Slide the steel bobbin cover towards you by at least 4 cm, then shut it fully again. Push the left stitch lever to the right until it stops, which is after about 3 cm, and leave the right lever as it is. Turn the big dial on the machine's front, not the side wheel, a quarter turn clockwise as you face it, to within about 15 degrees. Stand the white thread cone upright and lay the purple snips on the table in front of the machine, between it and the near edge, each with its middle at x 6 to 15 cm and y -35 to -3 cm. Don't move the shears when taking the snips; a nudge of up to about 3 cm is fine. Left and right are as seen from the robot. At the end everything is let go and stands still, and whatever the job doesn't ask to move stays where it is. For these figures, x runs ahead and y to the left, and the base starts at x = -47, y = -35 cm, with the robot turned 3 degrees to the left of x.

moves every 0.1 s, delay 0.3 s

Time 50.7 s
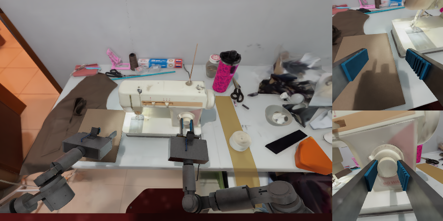C553 R524643342503499600596527497034e579616265 L436657335517562577598499480070e379620230 E500554

R499500500500500516500
R499500500500500508500
hold
hold
hold
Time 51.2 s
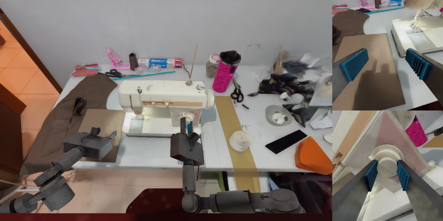C553 R524644342503499600572570498034e579618261 L436657335517562577598499480070e379620230 E500554

R500500501499500500514
R500500501500500500513
R500500490500500500507
R499500479
R510501476498500500500
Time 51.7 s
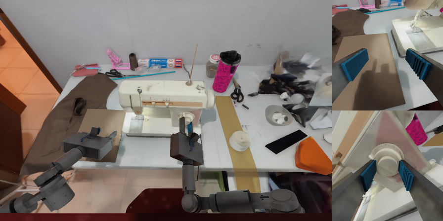C553 R524644342503500600571571498044e580618261 L436657335517562577598499480070e379620230 E500554

R521501477497501499500
R538501488496502498500
R549501497495502498500
R556501501492503496507
R556501501490503495507
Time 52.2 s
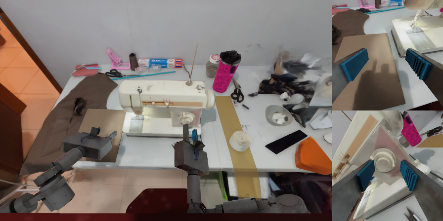C553 R529644333503503600571570496048e587620258 L436657335517562577598499480070e379620230 E500554

R556501502491503496505
R556501501492503496500e549492488
R556501501492503496500e547490484
R556501500491503496500
R556500500492503496506
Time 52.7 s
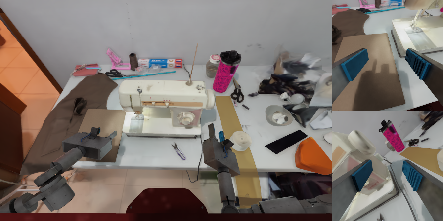C553 R557644333509517598575563482057e612617258 L436657335517562577598499480070e379620230 E500554

R556501500492503496506
R556501500492503496505
R555500501492503496500
R555499501492503496500e535473479
R555500500492503496500e533472476
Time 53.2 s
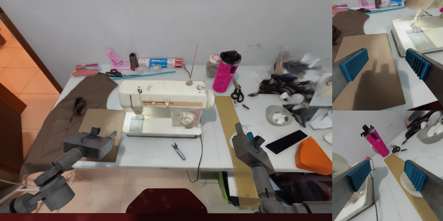C553 R586645333515531594578554470064e636608251 L436657335517562577598499480070e379620230 E500554

R556501499492503496500
R555500500492503496500
R555500500492503496500
R555499500492503496500
R556499500492503496500
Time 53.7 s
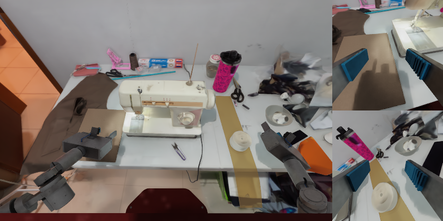C554 R615645333523543587580543458066e653593242 L436657335517562577598499480070e379620231 E500554

R555500500492503497500e513472480
R555500500492503496500e510475481
R554501499492502496500
R554500500492502497500
R555499500492503497500
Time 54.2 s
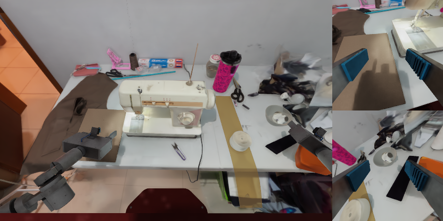C554 R643645333530554579580530449066e663576234 L436657335517562577598499480070e379620231 E500554

R554499500492503496500
R554500500492503496500
R553501500492504497500
R553502500492504497500
R550505501494503497500
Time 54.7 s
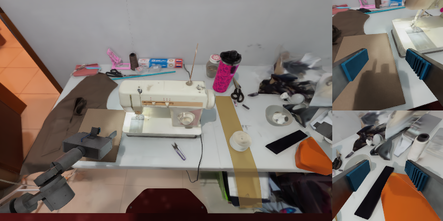C554 R672646333538563568580515442066e665566230 L436657335517562577598499480070e379620231 E500554

R548508501495502498500
R537508501495501498500
R526506501497502499500
R511504502
R502501501
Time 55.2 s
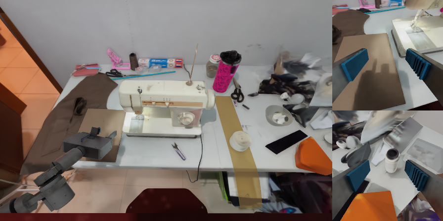C553 R700649333546568557577501436066e665566231 L436657335517562577598499480070e379620231 E500554

hold
hold
hold
R499510505
R500520509
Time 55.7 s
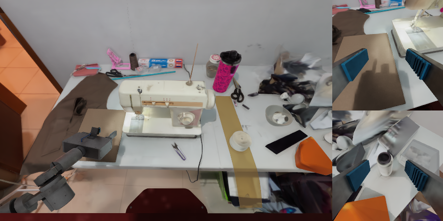C553 R705650333547569555576500435066e665568234 L436657335517562577598499480070e379620231 E500554

R503523513
R508522515
R508517513
R506513510
R503507505500499500495
R499502502500499500495
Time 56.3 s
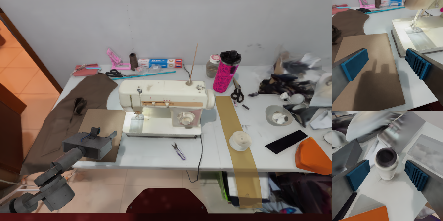C553 R708660338547569555576500435066e663574240 L436657335517562577598499480070e379620231 E500554

R499500500500500500493
R500500500500500500493
R500500500500500500493
R500500500500500500493
R500500500500500500493
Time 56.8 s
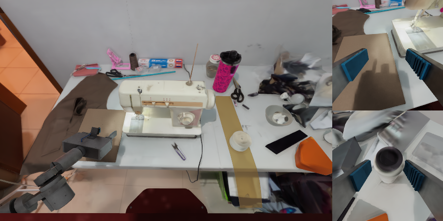C553 R708662340546569555577500436059e661576243 L436657335517562577598499480070e379620231 E500554

R500500500500500500493
R500500500500500500493
R500500500500500500493
R500500500500500500493
R500500500500500500495
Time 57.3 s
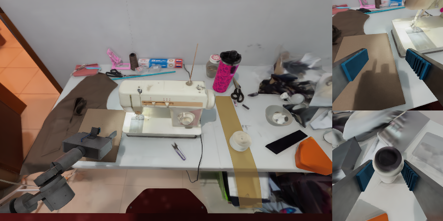C553 R708662340546569555577500436047e661576243 L436657335517562577598499480070e379620231 E500554

R500501500500500500495
R500498500500500500506
R500494500
R500486500
R501479500
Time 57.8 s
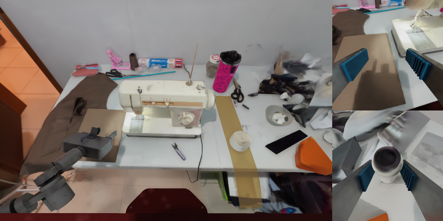C553 R708662340546569555577500436046e662576243 L436657335517562577598499480070e379620231 E500554

R502476500
R501477500
R501487500
R501496500
hold
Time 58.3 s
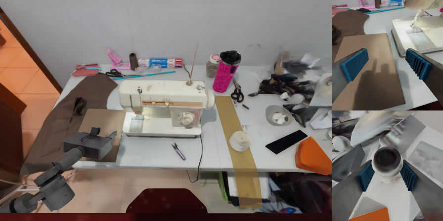C553 R708654340546570555577500436046e663572241 L436657335517562577598499480070e379620231 E500554

hold
R494490500500499500500
R488479500500498500500
R481466499500496500500
R475458498500495500500
R465462497501495500500
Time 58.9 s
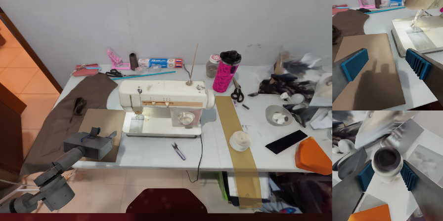C553 R706649340545570556578500437046e664569238 L436657335517562577598499480070e379620231 E500554

R456469497501494500500
R450481496500490499500
R447488496500487500500
R446495496500487500500
R446499496500489500500
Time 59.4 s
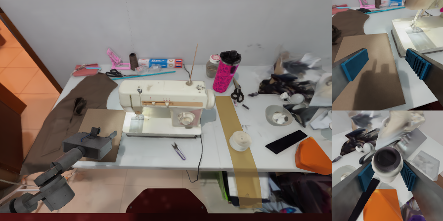C554 R687631339539569561584500446046e666563231 L436657335517562577598499480070e379620231 E500554

R445501495500489500500
R445501496500489500500
R445501496500489500500
R444501496500489500500
R444500496500488500500
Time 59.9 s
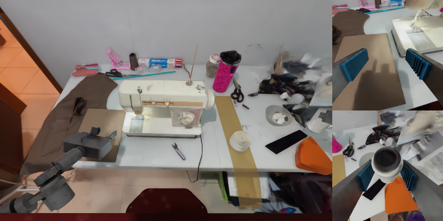C554 R658629337525569568594500466046e666562228 L436657335517562577598499480070e379620231 E500554

R444500496500488500500e496523513
R444501496500489500500e494529516
R443504494499489501500
R443501496500489500500
R444500497500489500500
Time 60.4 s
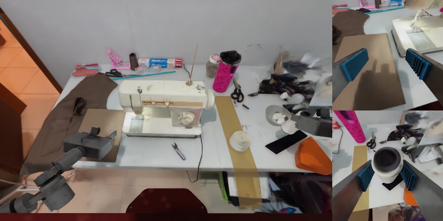C554 R629628335510569572599500486046e664569233 L436657335517562577598499480070e379620231 E500554

R442502496500489501500
R443502495500490501500
R442502494499489501500
R441502495499489502500
R441501496500490502500
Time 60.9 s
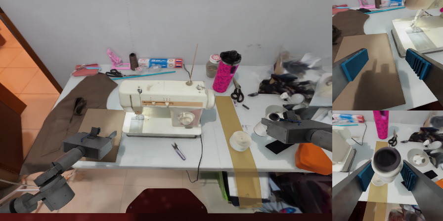C553 R599629333496569572600498507046e653592243 L436657335517562577598499480070e379620230 E500554

R443500496500489500500e463520521
R443500496500488501500
R444499496500489501500
R443499496500489500500
R443499496501489500500e459511516
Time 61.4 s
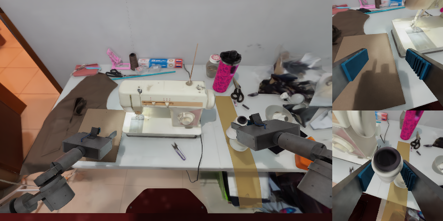C553 R569630330481570569596500528046e630612252 L436657335517562577598499480070e379620230 E500554

R443500496501489500500e458510511
R442500495500489501500
R443500496500488501500
R444501496500488500500
R444507495500488500500e468501508
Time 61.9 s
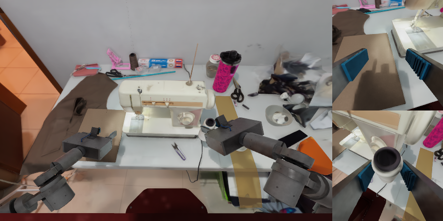C553 R539630327467570564589499547046e611617261 L436657335517562577598499480070e379620230 E500554

R445512495500487500500e472501504
R450522495499490501500
R455530497500493501500
R463538497500494500500
R469543497500494500500
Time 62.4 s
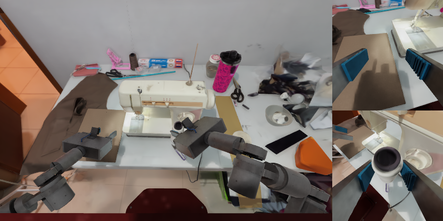C553 R510634325454570555576499565046e596617266 L436657335517562577598499480070e379620230 E500554

R480539497500496500500
R488534498
R495527499
R499523499
R500517500
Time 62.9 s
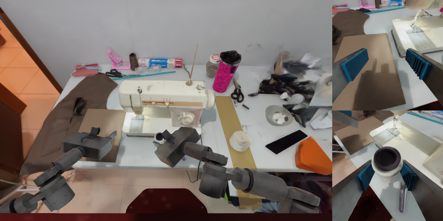C553 R494654324449570550569499572046e591618263 L436657335517562577598499480070e379620230 E500554

R500513500
R500507499
R500502499
hold
hold
